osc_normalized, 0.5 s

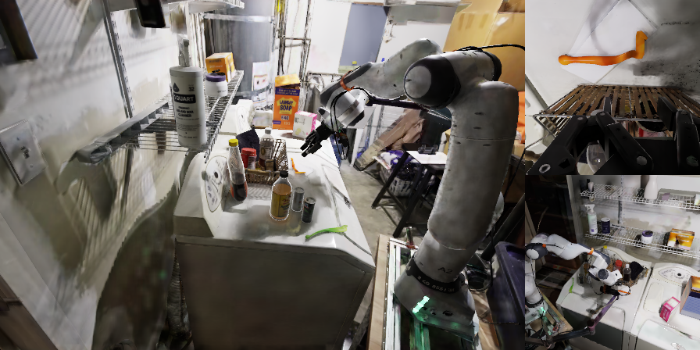R 522 -383 112, 54 18 -82, -40 92 -6, 54. Camera 265 658 630, 34 -78 -53, -90 -43 6

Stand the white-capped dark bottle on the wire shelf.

[0.420, 0.061, 0.407, 0.146, -0.358, -0.144, -0.65]
